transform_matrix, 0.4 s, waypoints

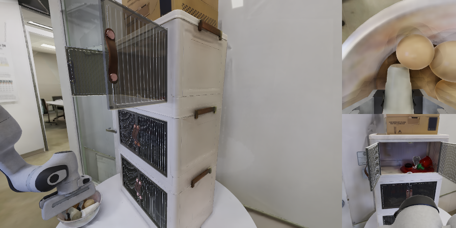R 380 296 51, -9 -19 -98, 98 -20 -5, 33. Camera 82 -322 629, 90 40 -20, 41 -91 1
matrix: 0.189 0.978 -0.091 0.380 0.961 -0.203 -0.190 0.296 -0.204 -0.052 -0.978 0.051; gripper: 0.033

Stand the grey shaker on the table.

matrix: 0.367 0.922 -0.125 0.375 0.929 -0.358 0.090 0.251 0.039 -0.149 -0.988 0.132; gripper: 0.014
